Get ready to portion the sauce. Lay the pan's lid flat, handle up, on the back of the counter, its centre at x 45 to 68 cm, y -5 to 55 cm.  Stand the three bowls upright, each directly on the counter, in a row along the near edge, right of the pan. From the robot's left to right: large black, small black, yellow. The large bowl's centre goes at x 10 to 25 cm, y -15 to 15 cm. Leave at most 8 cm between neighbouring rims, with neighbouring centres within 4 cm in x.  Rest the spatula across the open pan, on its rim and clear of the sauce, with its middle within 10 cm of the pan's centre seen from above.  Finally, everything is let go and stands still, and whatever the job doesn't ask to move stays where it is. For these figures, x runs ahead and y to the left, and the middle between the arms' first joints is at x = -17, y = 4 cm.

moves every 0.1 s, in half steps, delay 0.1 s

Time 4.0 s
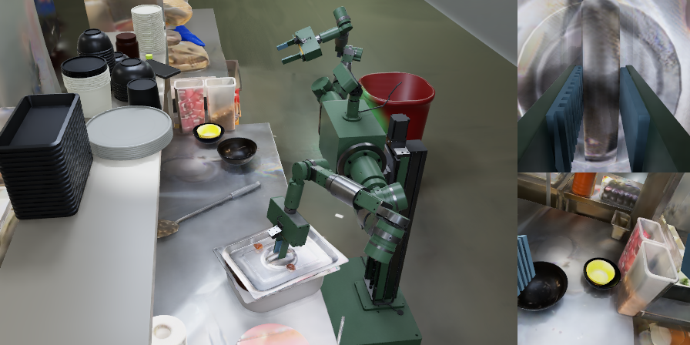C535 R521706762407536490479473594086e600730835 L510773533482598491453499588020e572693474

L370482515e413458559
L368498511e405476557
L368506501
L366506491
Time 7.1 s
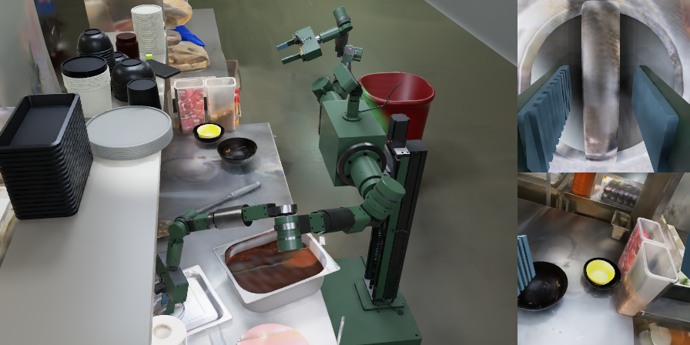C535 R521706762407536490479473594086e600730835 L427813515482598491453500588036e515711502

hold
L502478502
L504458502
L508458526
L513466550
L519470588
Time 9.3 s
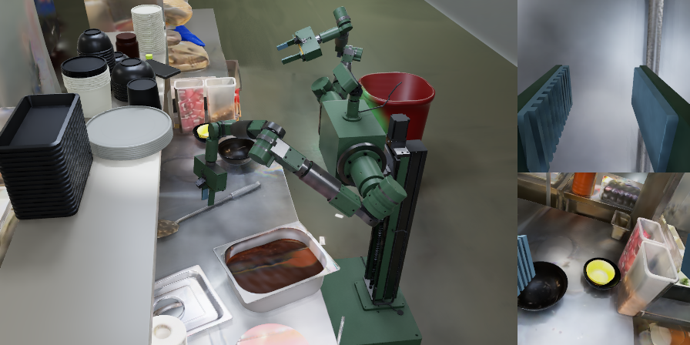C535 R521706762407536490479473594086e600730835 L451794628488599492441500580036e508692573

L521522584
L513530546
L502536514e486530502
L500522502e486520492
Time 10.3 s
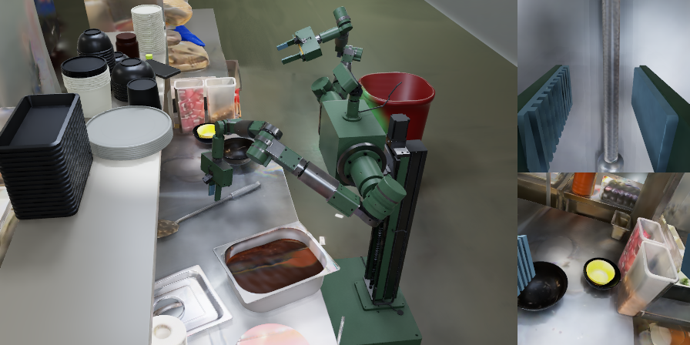C535 R521706762407536490479473594086e600730835 L455802643489599492440500580036e506701585

L488538502500496500500
L492536502
L496532502e484532492
L500530500e484530488
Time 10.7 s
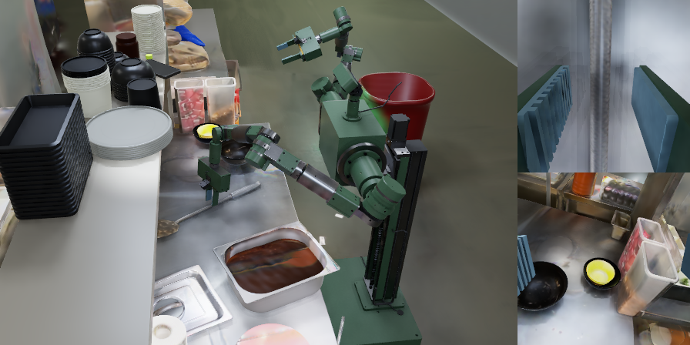C535 R521706762407536490479473594086e600730835 L452809643489599492438500579036e505706586

L502518500502500498464
L500506500502500500464
L500500500500500500480
L500500500500500500489
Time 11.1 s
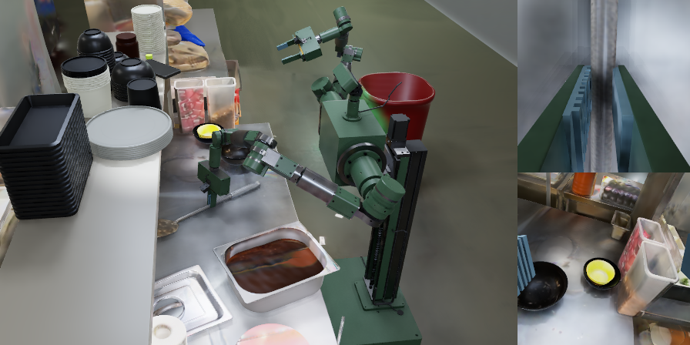C535 R521706762407536490479473594086e600730835 L452812643489599492438499579012e503709585

L500502500500500500488
L498500500500500500488
hold
L502474500
L502446498
L514420474
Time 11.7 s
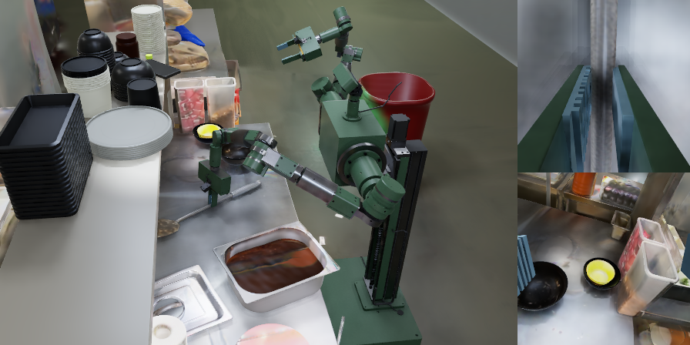C535 R521706762407536490479473594086e600730835 L453810643490599492438500579012e503707583

L527402454
L543412426500508500490
L555428405500516500490
L563444395500528500490
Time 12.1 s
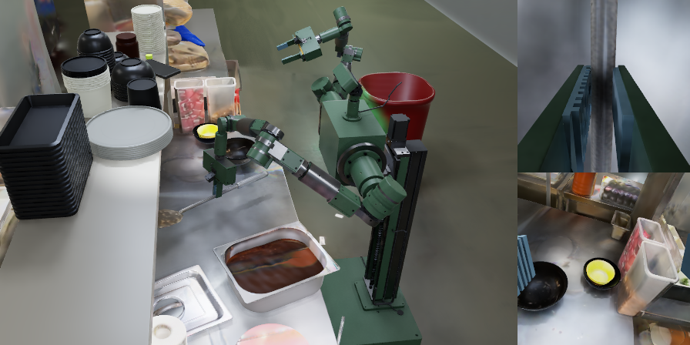C535 R521706762407536490479473594086e600730835 L461792631490599493441500581012e508692569

L563454391500538502490
L565464389500536502490
L569472385502532500490
L569478385502532500490
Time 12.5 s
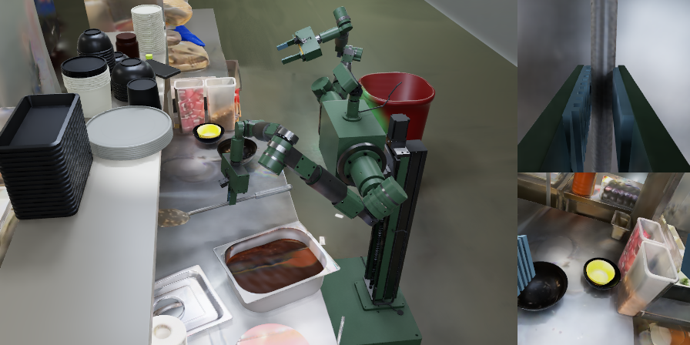C535 R521706762407536490479473594086e600730835 L477783604488599496468500595012e518681538

L569482387500530500490
L569486385500528500490
L569488385502530500490
L571488387502534500490
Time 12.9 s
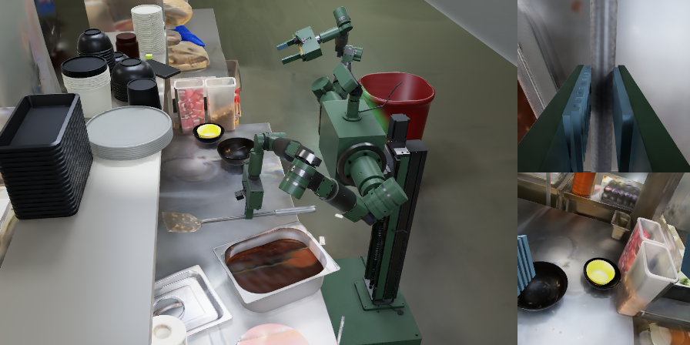C535 R521706762407536490479473594086e600730835 L491780583488599499488500599012e530681512

L567488387502534502490e599542367
L565492389502536502490e605558371
L565496391502538500490
L561504401502520500490
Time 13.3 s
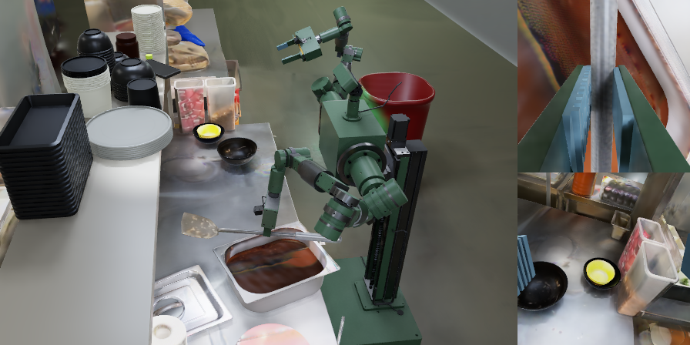C535 R521706762407536490479473594086e600730835 L506778559488599503518499598012e549691484

L553508411
L533518444
L518526472
L508516488
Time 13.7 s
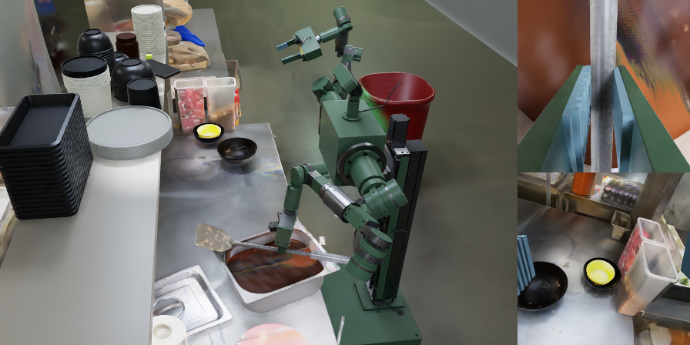C535 R521706762407536490479473594086e600730835 L515781544487599504523499597012e565706469

L500504496
hold
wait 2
L500510500
L500520500
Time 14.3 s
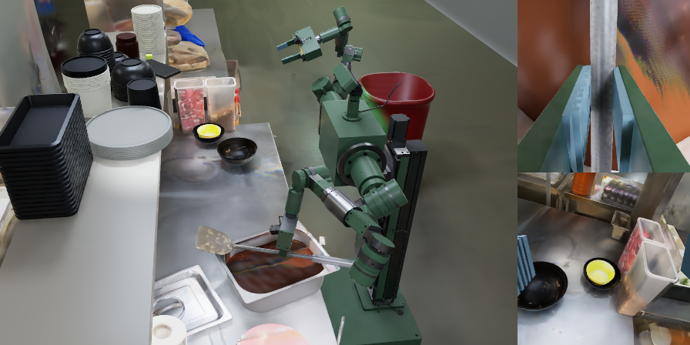C535 R521706762407536490479473594086e600730835 L516783543487599504523499597012e566709468

L500522500
L498522500
L498512500500502500522
L500504500500502500522
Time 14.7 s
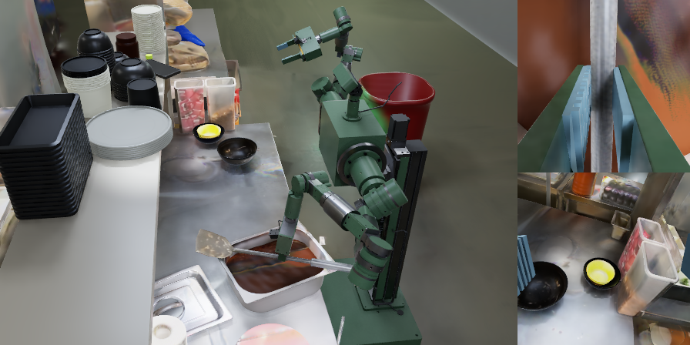C535 R521706762407536490479473594086e600730835 L516787543487599504524499597016e565711467

L500502500500500500513e496512496
Le496512496
hold
hold
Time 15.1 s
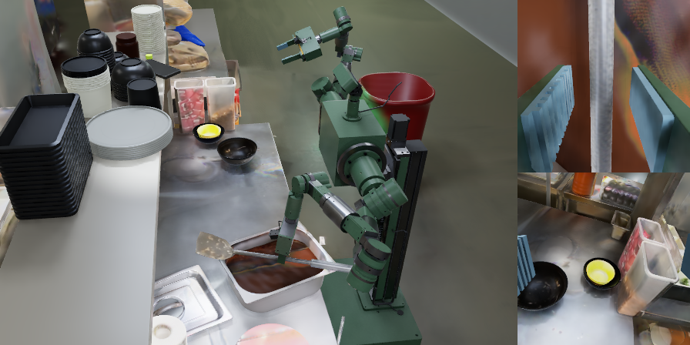C535 R521706762407536490479473594086e600729834 L516787543487599504525499597033e565712467

hold
hold
R488514480502504492500 L500470500
R474526458506508484500 L500442500
R455542432510514474487 L500406498
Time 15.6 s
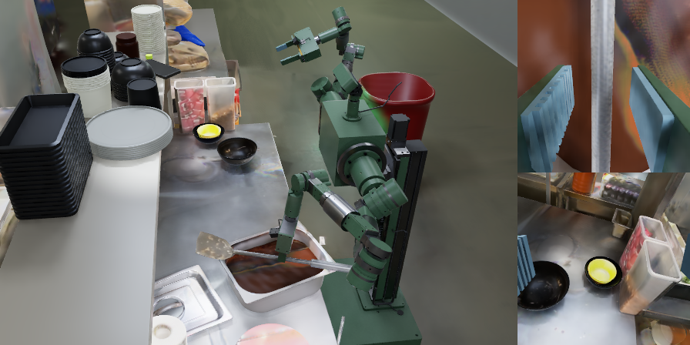C535 R519707759408539492480473594086e603722831 L516783543488599504524499597033e565710468

R441554413514518466487 L500378498
R433562403518520462486 L498364498
R431564399518520460489 L500362496
R431568399518520460486 L500374494500496502500
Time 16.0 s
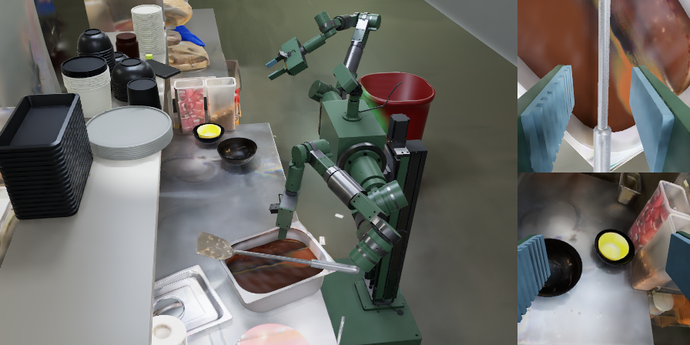C535 R507718740420560507485469594067e607680805 L516758542488599504524499597033e570700471

R433568399516520460489 L502390492500494506500
R435572401516520458486 L504436478500490510514
R437578405516520458488 L504474464500484514514
R443594413518522456485 L507496434502472526529
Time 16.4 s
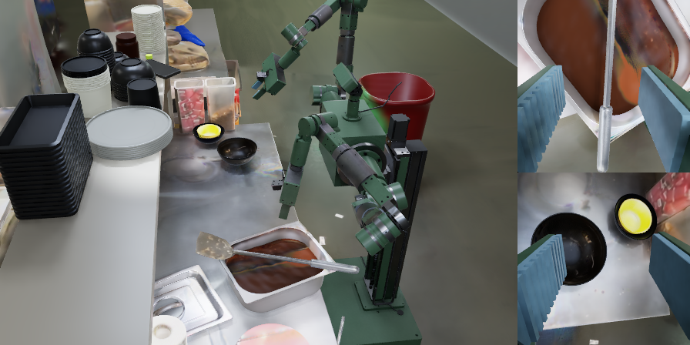C535 R492732719443579525489463592047e580649764 L516738538482598503518500598045e576695472

R447602421518522456488 L507510408502462536525
R457606438512514470492 L507510422502468530523e556588457
R465612452508508482495 L505508444502476522513e538566474
R476614470504504492500 L502502472502488512500
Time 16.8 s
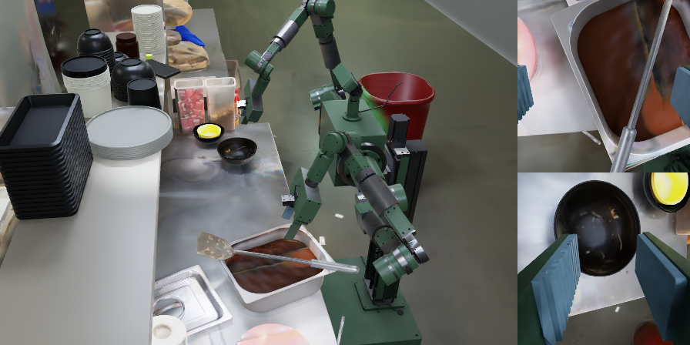C535 R482754703469587539491457590032e547648734 L517740522462592497494500600083e586710464

R482614480 L500500494
R488614490
R492612496
R498588502
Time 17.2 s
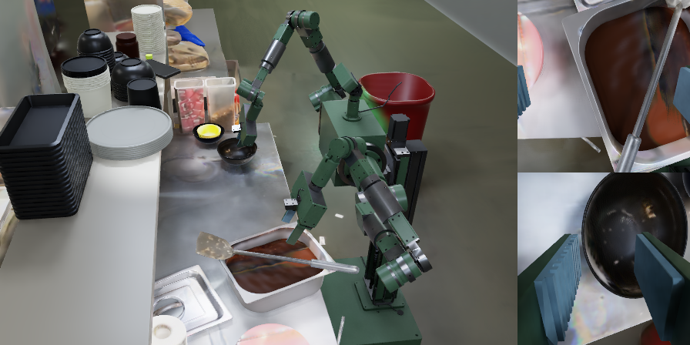C535 R479778699471587539492457590031e532655720 L518740520459591497491500600085e588714463

R500564506e452530487
R500532502e466518502
R502508500
hold
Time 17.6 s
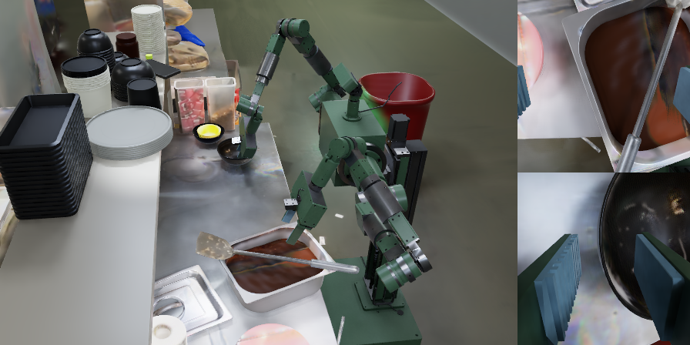C535 R478789700472587540491456589031e524661716 L518740520459591497491500600085e588714463

hold
R494520508502504490500
R486538514502508480500
R490542516500506486500
R496538516500502494500
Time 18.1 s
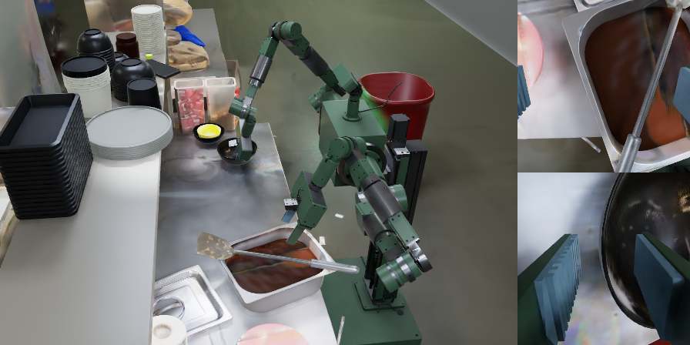C535 R476794702480589541490456589031e517665717 L518740520459591497491500600085e588714463

R498532516e466522512
R498530514e468522512
R500518508500500500469
R500504502500500500469
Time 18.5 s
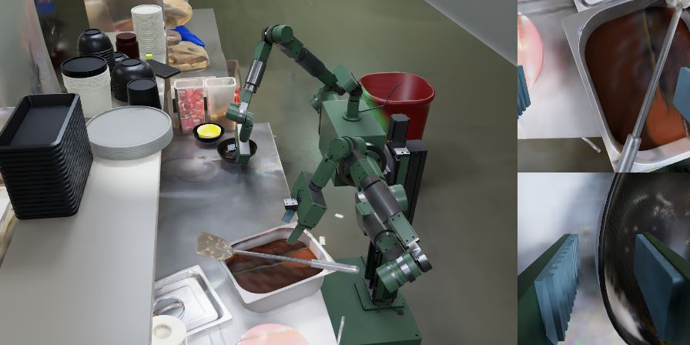C535 R476800705482589542490456589023e511669719 L518740520459591497491500600085e588714463

R500500500500500500486
hold
hold
hold
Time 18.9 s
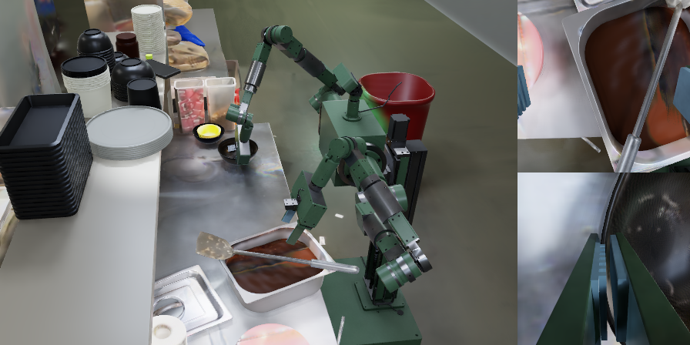C535 R476801705482589542490456589003e511669719 L518740520459591497491500600085e588714463

R500482498
R502462498
R512460472
R519464444
R531474412
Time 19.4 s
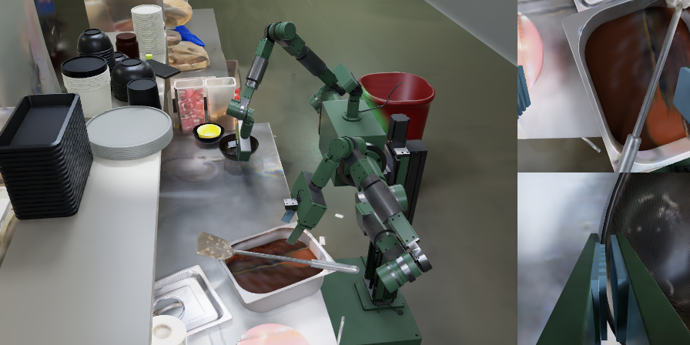C535 R478794701482589542490456589003e514667719 L518740520459591497491500600085e588714463

R541480392e505516442
R545486384e499526438
R547494381
R547500381
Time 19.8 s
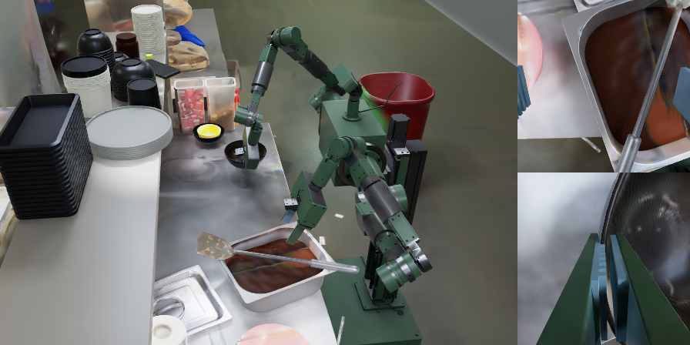C535 R486789678482589541491456590003e516669707 L518740520459591497491500600085e588714463

R547502381
R543512396e489554434
R535520408e471564446
R525530446
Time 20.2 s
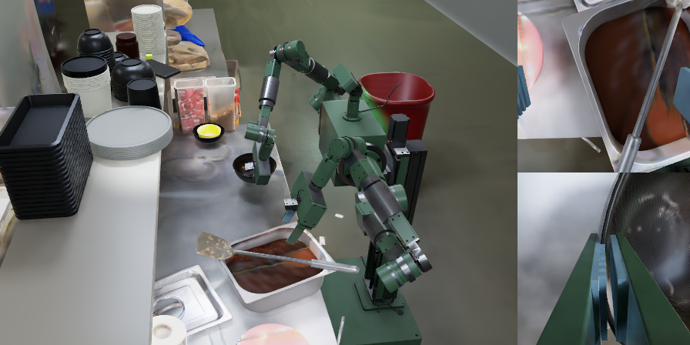C535 R495791654482589541491457590003e517678691 L518740520459591496491500600085e588714463

R514536474
R506520490e470532498
R502506500e482516502
hold
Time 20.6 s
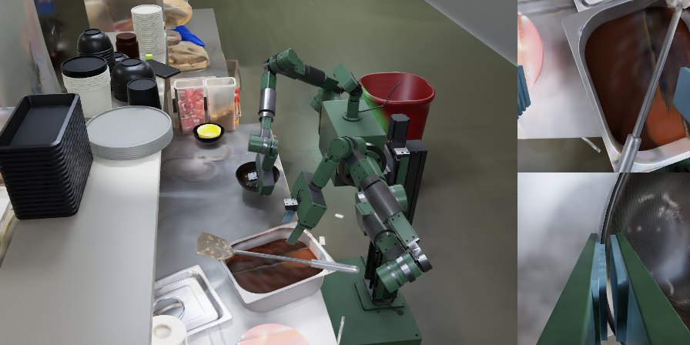C535 R498796648482589542490456589003e512686687 L518740520459591496491500600085e588714463

hold
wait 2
R502512500
R502522500
R502524500e470532502
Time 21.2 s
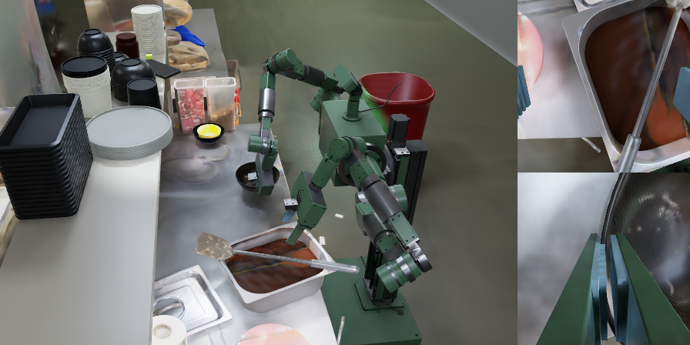C535 R498797648482589541490457590003e511687688 L518740520459591496491500600085e588714463

R502522500e462538506
R502514500500500498520
R500504500500500498520
R500500500500500500509
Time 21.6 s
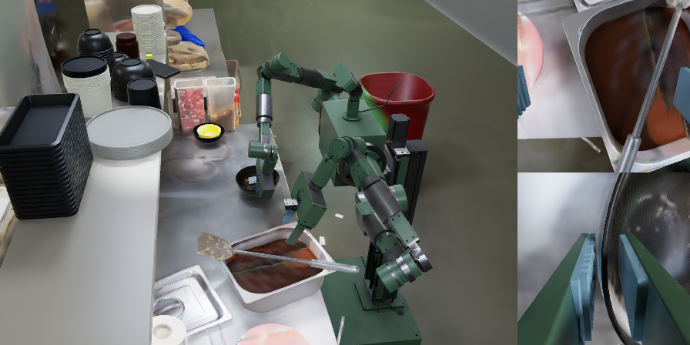C535 R498801649482589542490456589018e506692688 L518740520459591496491500600085e588714463

Re488512504
Re488512504
hold
hold
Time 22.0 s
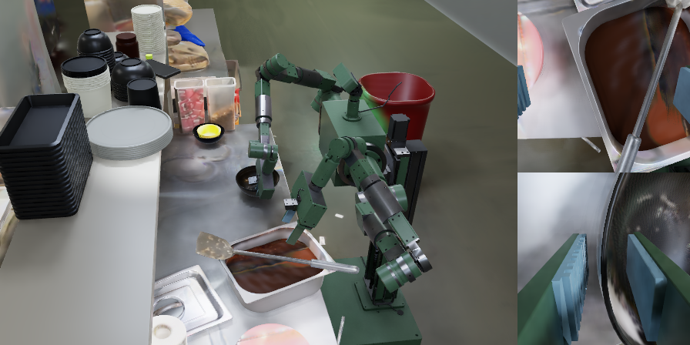C535 R498801648482589542490456589023e505694689 L518740520459591496491500600085e588714463

hold
R500476488
R502454478
R492456494
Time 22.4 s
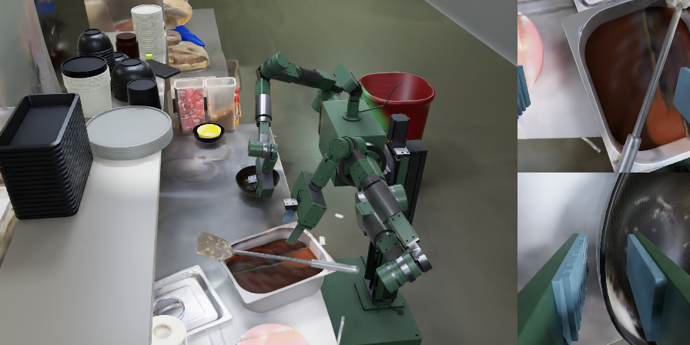C535 R498798647482589542490456589023e505693689 L518740520459591496491500600085e588714463

R482464514e476500530
R461472552500504502500e457498564
R441480587500506502500
R429482607496522504500
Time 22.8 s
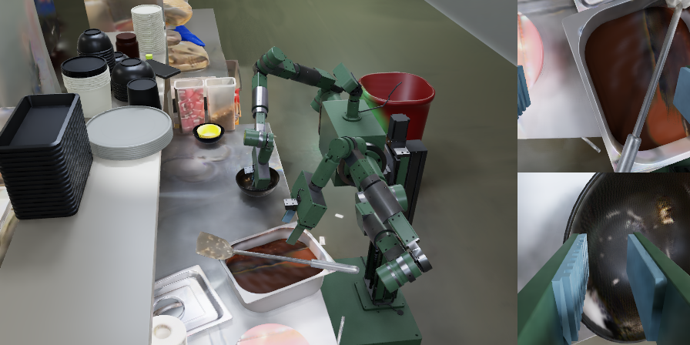C535 R493790653482589542491456589023e502690698 L518740520459591496491500600085e588714463

R425484615492538506500
R423488617494538506500
R423490619494534506500
R425492619494530506500
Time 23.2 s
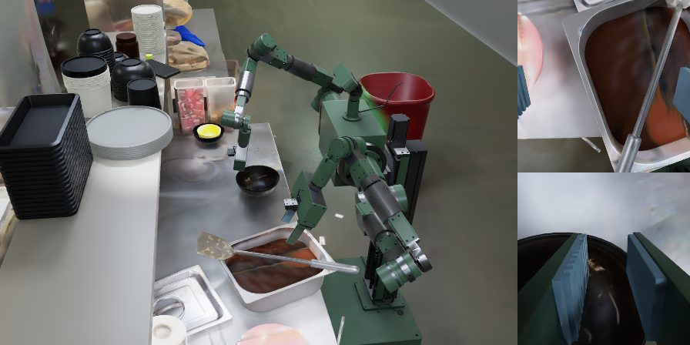C535 R477787678489590542514460590023e495686721 L518740520459591496491500600085e588714463

R427494619496528506500
R425494621496528504500
R425494621496526504500
R427496621494528506500
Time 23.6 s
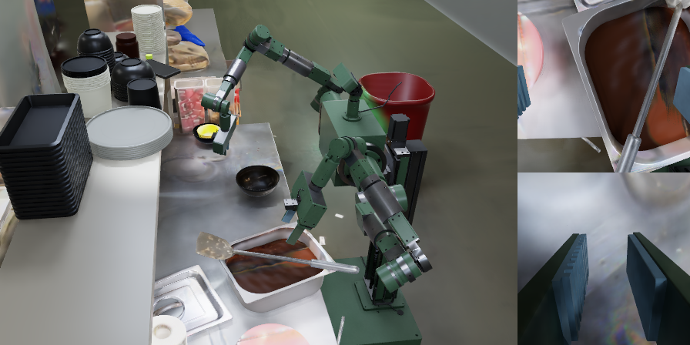C535 R461786704494591541535463586023e493685743 L518740520459591496491500600085e588714463

R429498619494530506500e507504580
R427500621494534506495e507508572
R427502621496536506495
R433506615496530506500
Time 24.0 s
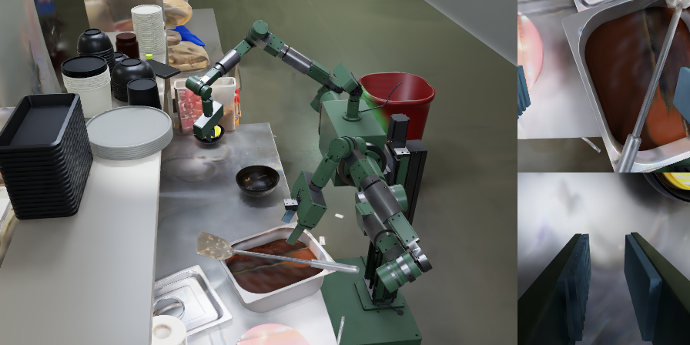C535 R444785729498592538556469577019e494686760 L518740520459591496491500600085e588714463

R439508609496524504500
R451516595498512502500
R459522580
R481530550
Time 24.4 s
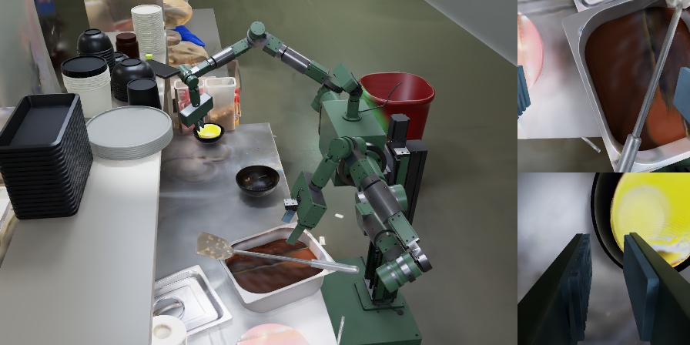C535 R432787751501593536566472570019e493691771 L518740520459591496491500600085e588714463

R500536524
R504522510
R502506502
hold
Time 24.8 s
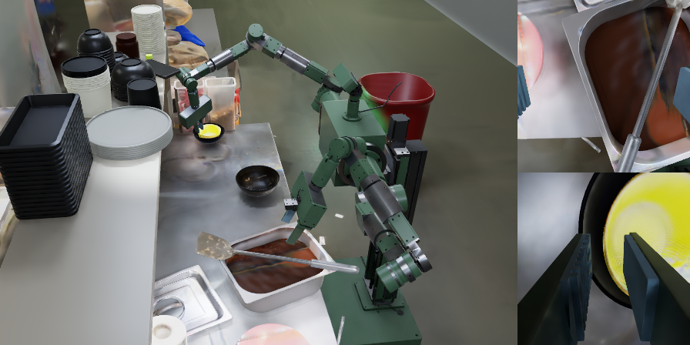C535 R431792756501593536566472569019e492695774 L518740520459591496491500600085e588714463

hold
R500524510492504490500
R502544518484508482500
R506546516490506488500
R508542512
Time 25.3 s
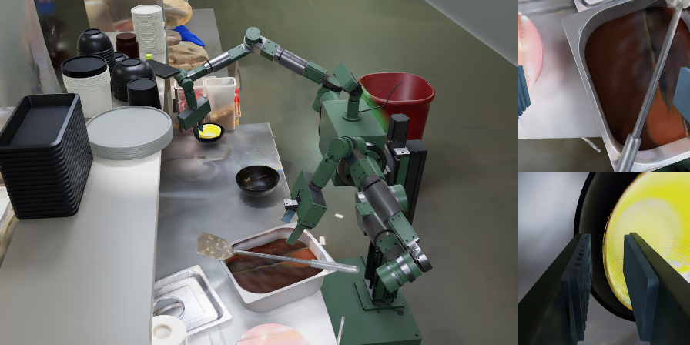C535 R431798759508595530567472569019e491699776 L518740520459591496491500600085e588714463

R506524506502500500482
R502506502502500500482
hold
hold
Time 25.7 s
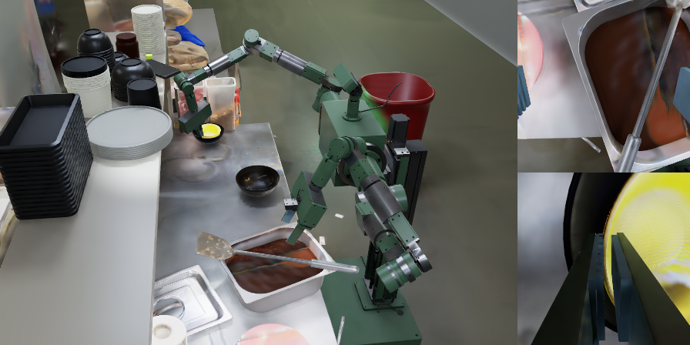C535 R432802759509595530567472569005e490701778 L518740520459591496491500600085e588714463

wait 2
R500476500
R500450500
R508434500
R518426498
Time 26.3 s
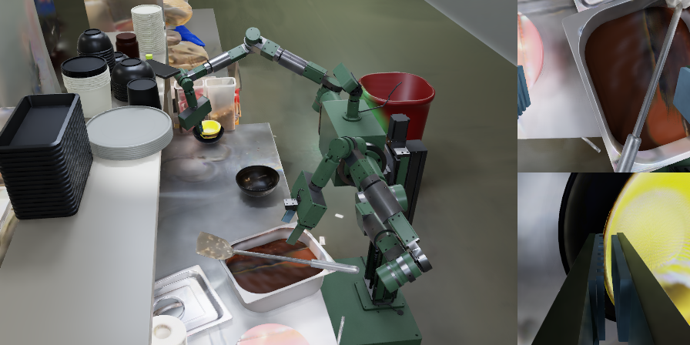C535 R432796760510595531567471569005e492698778 L518740520459591496491500600085e588714463

R554438491
R586454485
R610472483
R620486483
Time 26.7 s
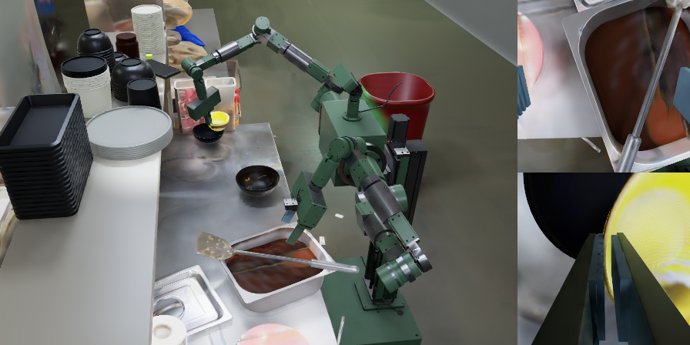C535 R446784756509595530567471569005e500689783 L518740520459591496491500600085e588714463

R624508481
R620522481
R592544485
R566564489
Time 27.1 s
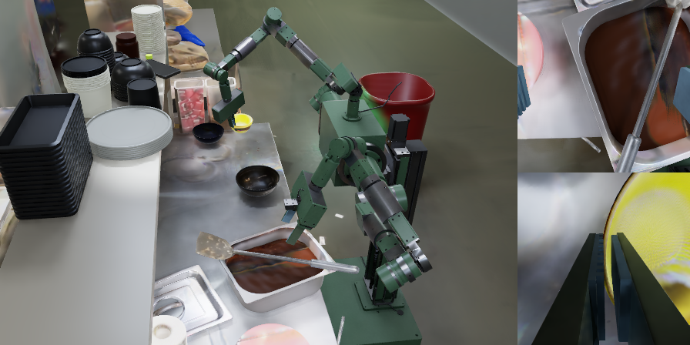C535 R471787753510595530567471569005e510683790 L518740520459591496491500600085e588714463

R536562496
R512552498e484508490
R502528500e492502490
R502506502
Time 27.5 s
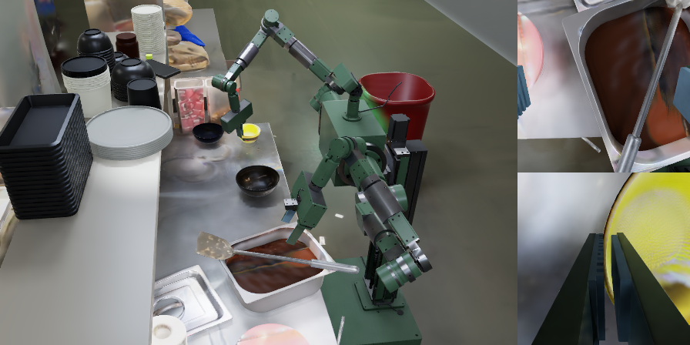C535 R478798752510595530567472569005e509685790 L518740520459591496491500600085e588714463

hold
hold
R500510500
R500520500
R500522500
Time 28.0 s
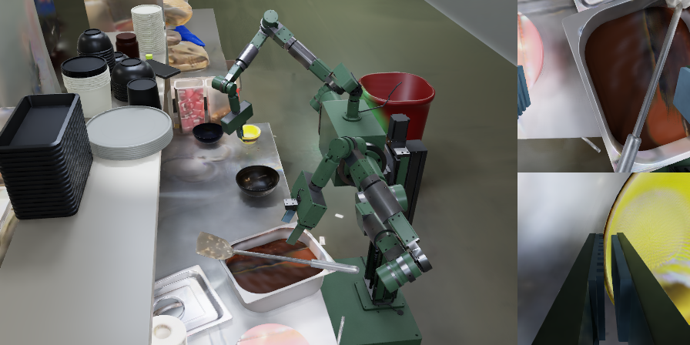C535 R478800752510595530567472569005e508685789 L518740520459591496491500600085e588714463

R500522500
R500512500500500500516
R500504500500500500516
R500500500500500500507
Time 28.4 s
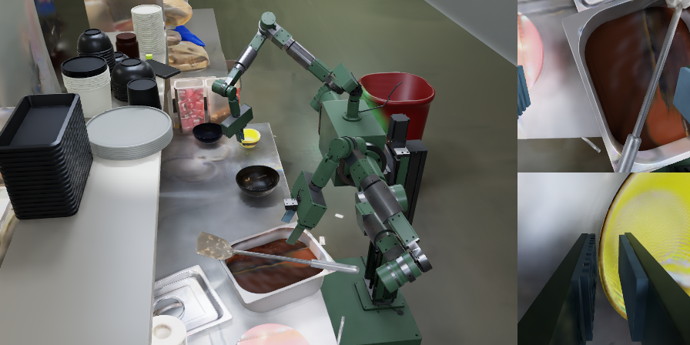C535 R478803752510595529567472569017e506687789 L518740520459591496491500600085e588714463

hold
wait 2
R496480496
R492458492
R474458490
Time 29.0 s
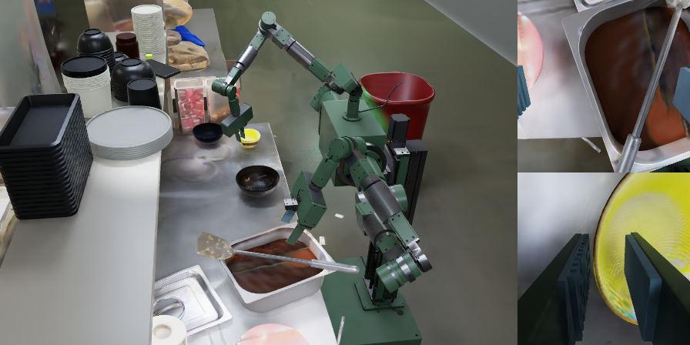C535 R478801752510595530567471569020e506686788 L518740520459591496491500600085e588714463

R458466490500498500500
R458480494504470502500
R460490498508444504500
R454494499510438504505
